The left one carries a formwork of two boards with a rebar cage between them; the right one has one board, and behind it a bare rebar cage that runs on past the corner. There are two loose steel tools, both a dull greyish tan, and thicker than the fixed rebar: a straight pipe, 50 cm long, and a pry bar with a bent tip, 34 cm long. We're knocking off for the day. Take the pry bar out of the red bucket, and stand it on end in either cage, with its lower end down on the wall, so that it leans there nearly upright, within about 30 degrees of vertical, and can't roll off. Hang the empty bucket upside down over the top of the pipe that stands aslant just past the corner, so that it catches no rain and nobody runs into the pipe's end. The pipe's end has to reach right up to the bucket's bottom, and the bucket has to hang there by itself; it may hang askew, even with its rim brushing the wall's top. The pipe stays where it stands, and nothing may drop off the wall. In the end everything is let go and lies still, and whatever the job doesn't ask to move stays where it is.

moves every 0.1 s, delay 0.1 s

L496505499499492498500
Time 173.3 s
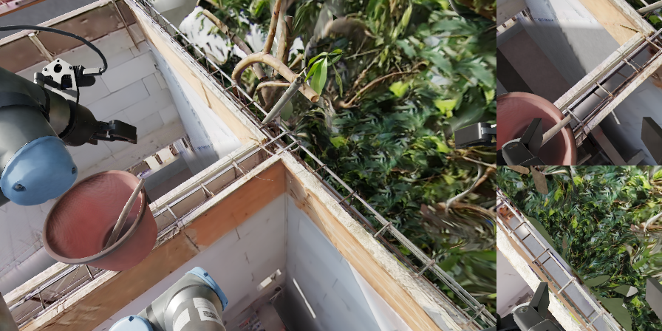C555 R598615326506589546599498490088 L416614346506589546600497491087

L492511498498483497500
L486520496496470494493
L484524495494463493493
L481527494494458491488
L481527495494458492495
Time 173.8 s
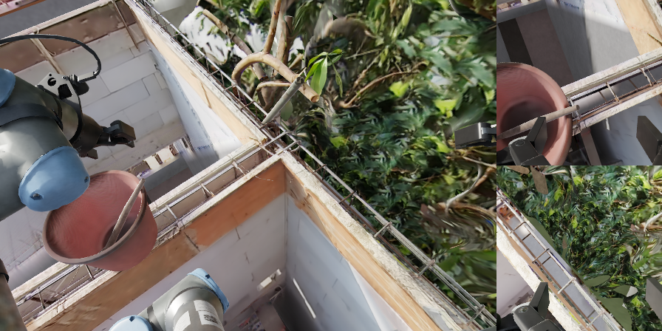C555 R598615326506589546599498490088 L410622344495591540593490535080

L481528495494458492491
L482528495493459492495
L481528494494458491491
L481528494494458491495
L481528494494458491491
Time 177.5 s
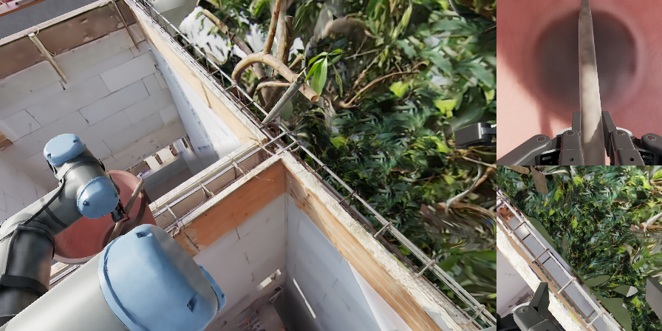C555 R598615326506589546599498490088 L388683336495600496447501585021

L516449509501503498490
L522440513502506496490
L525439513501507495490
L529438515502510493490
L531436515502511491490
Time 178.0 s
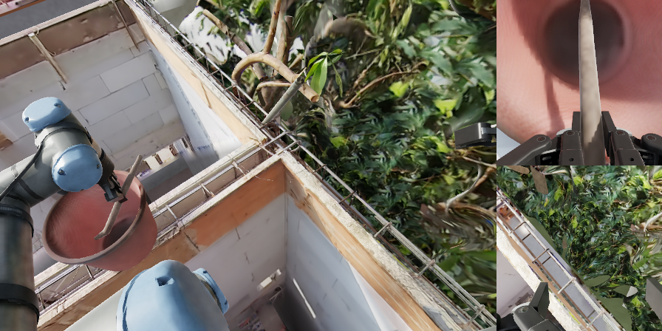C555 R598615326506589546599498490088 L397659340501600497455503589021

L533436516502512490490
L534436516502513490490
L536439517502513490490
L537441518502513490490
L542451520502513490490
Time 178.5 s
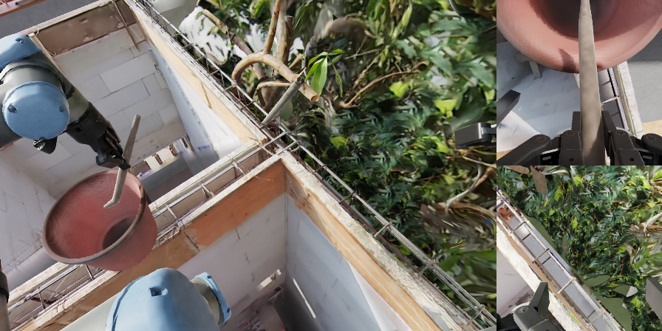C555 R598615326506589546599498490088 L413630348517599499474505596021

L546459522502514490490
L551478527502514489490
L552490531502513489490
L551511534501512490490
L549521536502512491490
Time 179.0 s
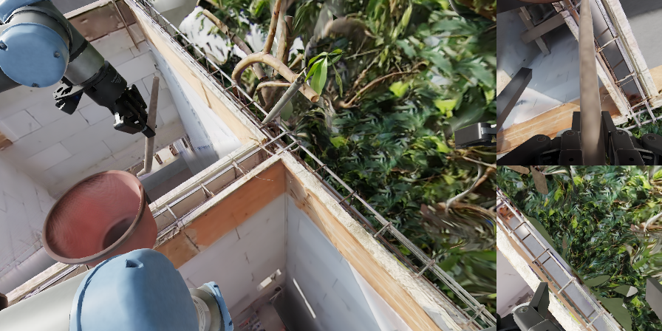C555 R598615326506589546599498490088 L435621360532595497495504600021

L545535539502511492490
L542542539502511492490
L540547539501510492490
L540548539501510492490
L533541533501508493490
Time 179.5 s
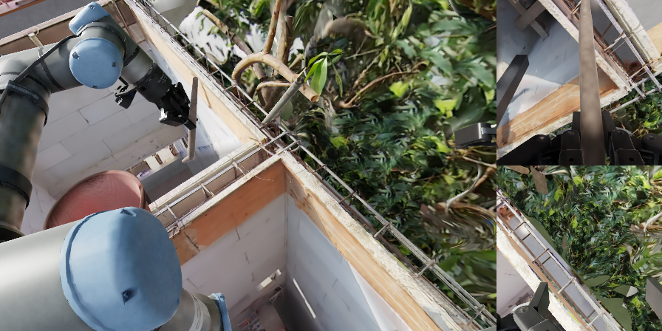C555 R598615326506589546599498490088 L454639378543590494512501599021

L527533527500507495490
L514517514500504497490
L507507507
hold
hold
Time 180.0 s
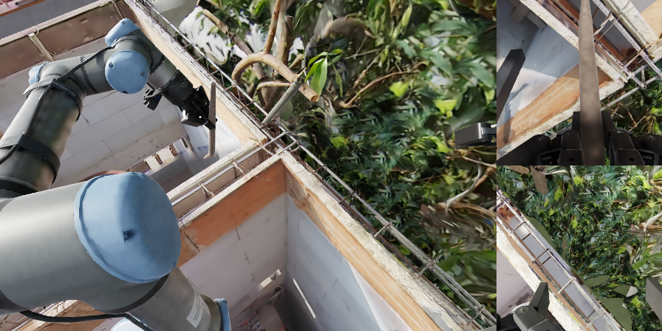C555 R598615326506589546599498490088 L460648385547588491518500598021

hold
L502507500499505497490
L503516500498511494490
L504530501495520490490
L505537502494525487490
L506544502494524487490
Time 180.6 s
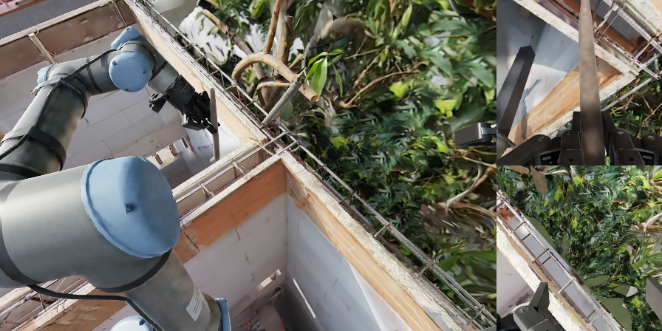C555 R598615326506589546599498490088 L461656385553582477538502592021

L506547502495521489490
L506552502497514493490
L506556503498510495490
L508559502499504498490
L509560502
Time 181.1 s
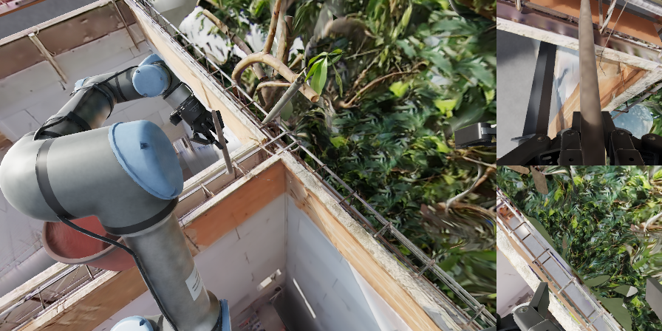C555 R598615326506589546599498490088 L465682386555574461558500582021

L510557501
L509554501
L509547501
L507542502
L505531501
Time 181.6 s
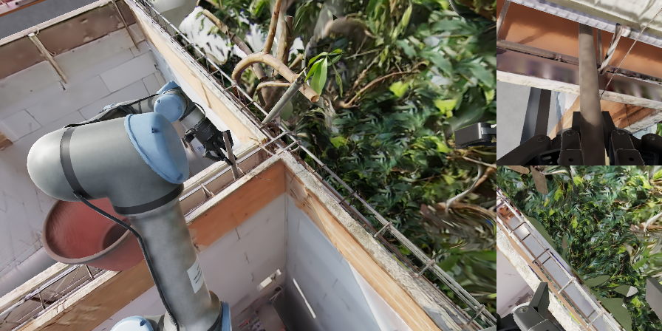C555 R598615326506589546599498490088 L468702387555574461558500582021

L503524501
L502512500
L502506499
L501501499
hold
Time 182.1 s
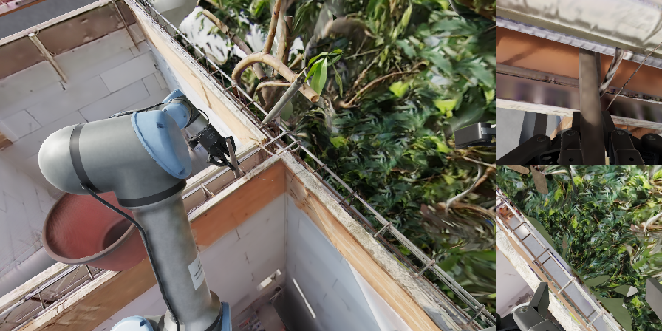C555 R598615326506589546599498490088 L469707388555574461558500582021

hold
hold
L500502499
L500503499
L500500500
hold
L500499500
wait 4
L500499501500500500514
L500499501500500500507
L499499501500500500519
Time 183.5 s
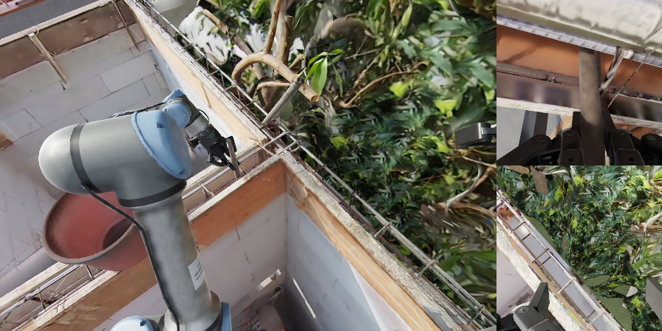C555 R598615326506589546599498490088 L469707388555574461558500582026

L499499500500500500513
L499499500500500500522
L499499501500500500512
L494492504501500500511
L489485508
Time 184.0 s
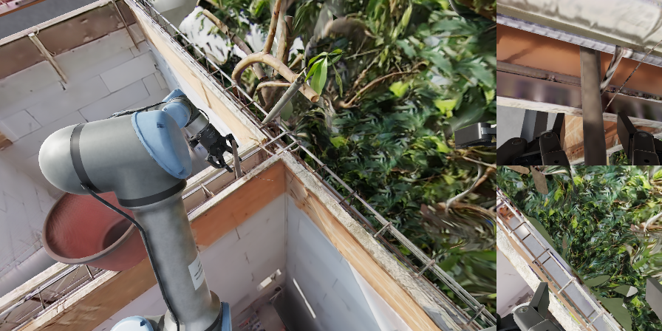C555 R598615326506589546599498490088 L468706388555574461558500582050

L482469512
L479456515
L481454513
L485460510
L492477505
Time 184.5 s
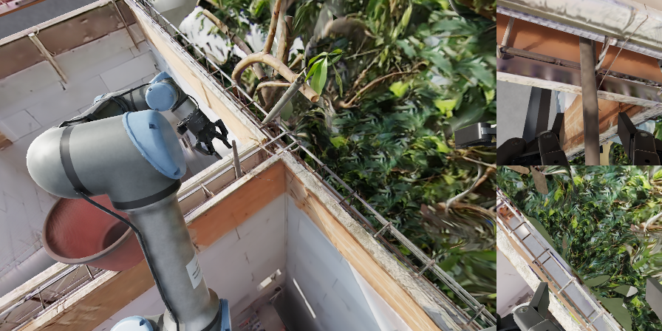C555 R598615326506589546599498490088 L461690393555574461558500582051

L496489503
hold
hold
L496486495502505501500
L493472490505511501500
L487451482509519502500
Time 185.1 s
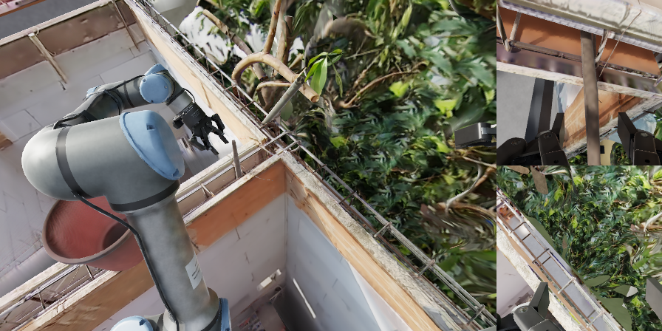C555 R598615326506589546599498490088 L459684392552575460562498578051

L484440477512524503500
L479440470514526504500
L476447466514527504500
L472458460513527503500
L469464456513527503500
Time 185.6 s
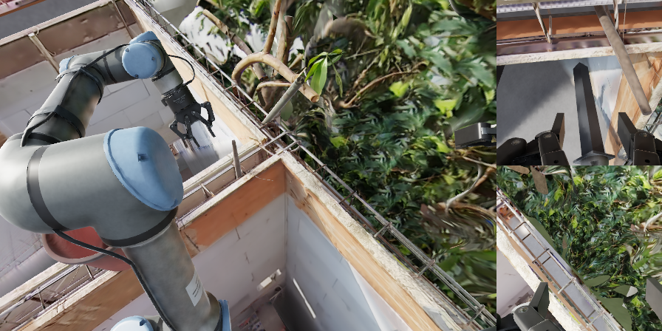C555 R598615326506589546599498490088 L449659379532586460588490547051

L466475450513527503500
L462482447514527504500
L459490442514527504500
L457493440514527504500
L457495439513527504500
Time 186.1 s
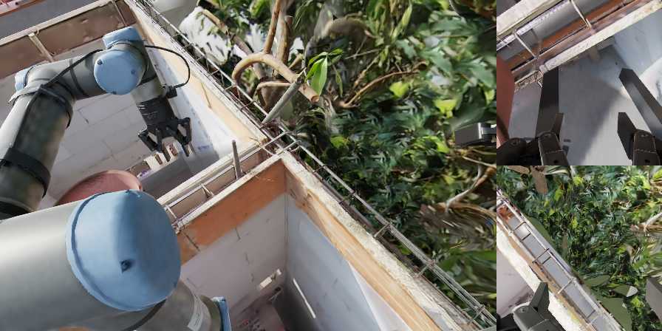C555 R598615326506589546599498490088 L430651352509595472600490499051

L457496439513528504500
L457496439513527503500
L457496439514527503500
L457496440514527504500
L458496440514528504500
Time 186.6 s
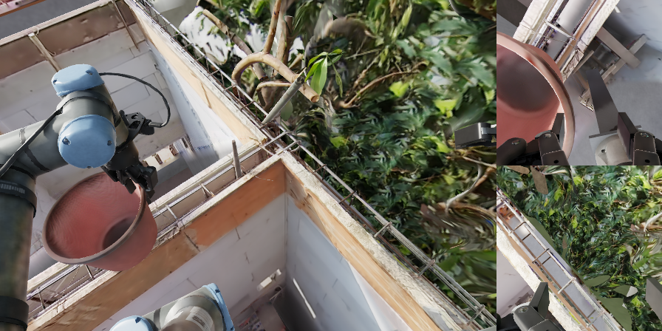C555 R598615326506589546599498490088 L413649327496599490592499460051

L464497449511523503500
L472498459509518502500
L486500479504509501500
L494500491502504501500
hold
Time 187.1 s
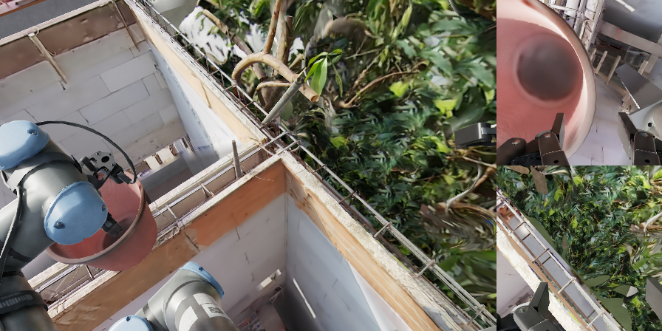C555 R598615326506589546599498490088 L402648311492600503579508440051

hold
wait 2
L499512501
L497522502
L496536502499500499500
L496541502
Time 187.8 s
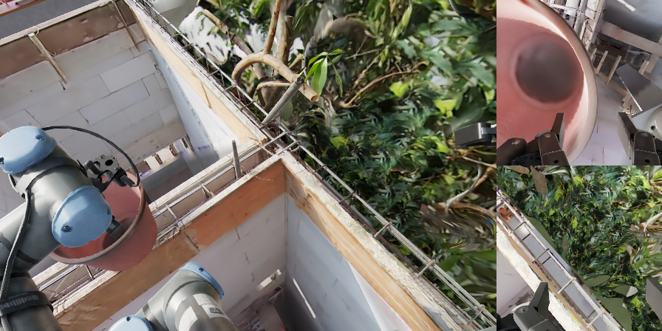C555 R598615326506589546599498490088 L401654312491600503579509440051

L496545501
L496543502
L497531501
L499521501
L500509500500500500460
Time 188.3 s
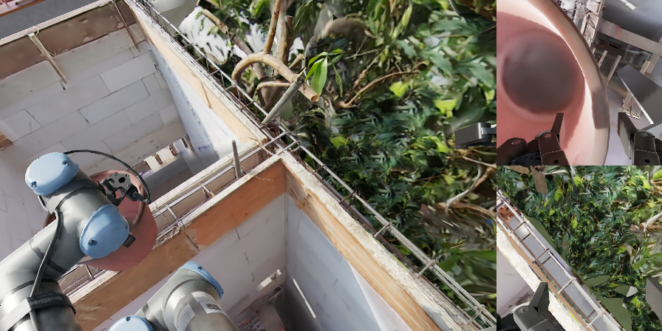C555 R598615326506589546599498490088 L400671312492600503579508440050

L500505500500500499460
L500501500500500500460
L501500500500500499466
L501499500500500500483
L501499500500500500489
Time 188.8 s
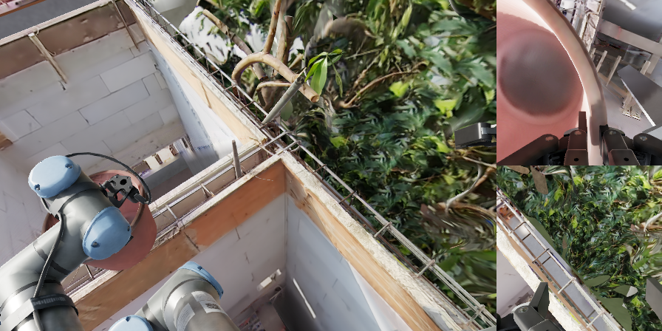C555 R598615326506589546599498490088 L400671312492600503579508440009

L500484500500500500491
L500470500500500500491
L499458500500500500491
L500458501
L500472501
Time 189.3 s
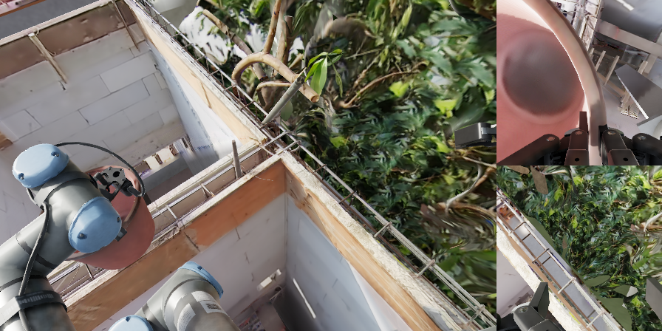C555 R598615326506589546599498490088 L400660312493600502579507440009

L500487501
hold
hold
L510491504497500496491
L521483508494499492491
L539469514489498485491
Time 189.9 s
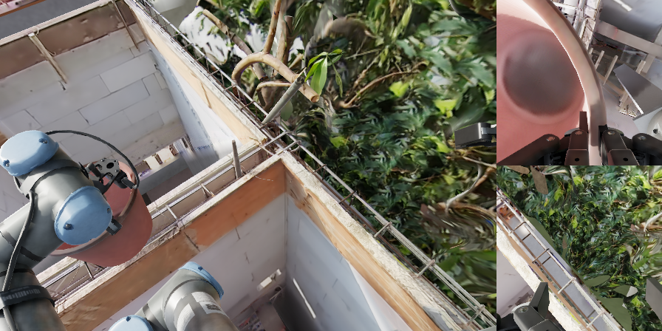C555 R598615326506589546599498490088 L405653314499600498580499440009

L548463518486497481491
L555457521485497478491
L555458520485497478491
L555457520485496478491
L555457520484496477491
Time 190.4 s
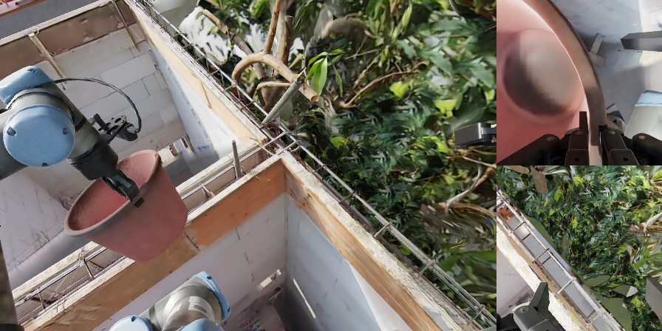C555 R598615326506589546599498490088 L426636322529593478577464447009

L555457520485496477491
L555458519485496477491
L555459519485496477491
L555461520485496476491
L555463522485496476491
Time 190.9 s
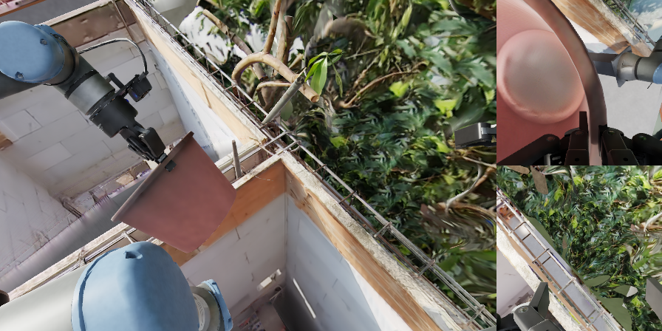C555 R598615326506589546599498490088 L453615332564565460556424467009

L554464523485496476491
L554467527485496477491
L554470529486496476491
L555475535486496476491
L555478537486496475491
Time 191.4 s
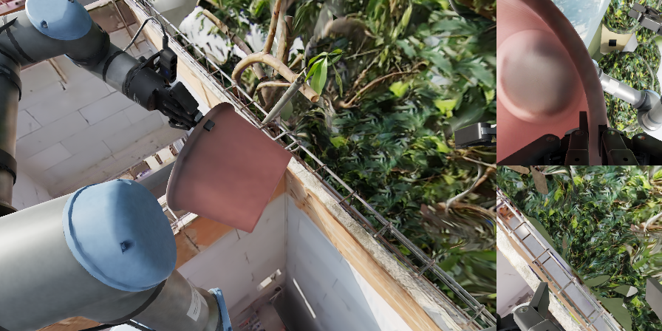C555 R598615326506589546599498490088 L475603344583531455528405487009

L554483543487496476491
L553485545488496476491
L551491550489496477491
L549494551488495477491
L545500553489494478491
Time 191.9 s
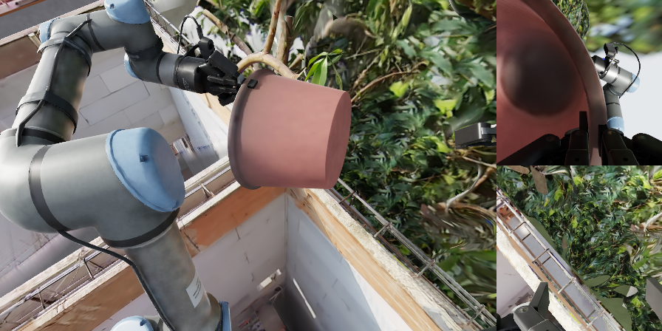C555 R598615326506589546599498490088 L501597368590485459487401508009

L542503554490494479491
L535511556492493480491
L531516558492492481491
L519527558493490483491
L511533557495490485491
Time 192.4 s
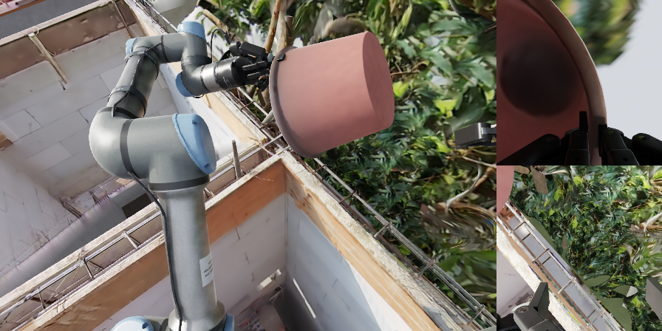C555 R598615326506589546599498490088 L514603393585455474457411516009

L496543551497489489491
L488548546498490492491
L478552538498490495491
L473551533499491497491
L472548526499492499491
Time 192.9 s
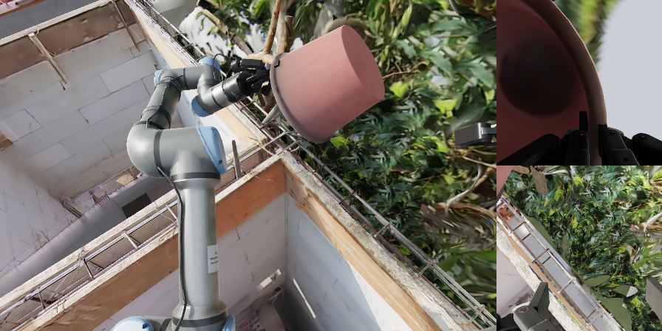C555 R598615326506589546599498490088 L507625412583446488447416510009

L473546522500494500491
L476542517500494500491
L476540515500494500491
L478539513500494500491
L477540513500495500491
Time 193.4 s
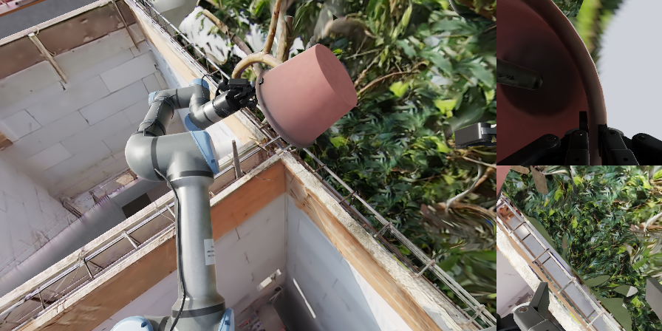C555 R598615326506589546599498490088 L496644419584446496446416505009

L482534510500496500491
L485527508500497500491
L492514504
L496506502
hold
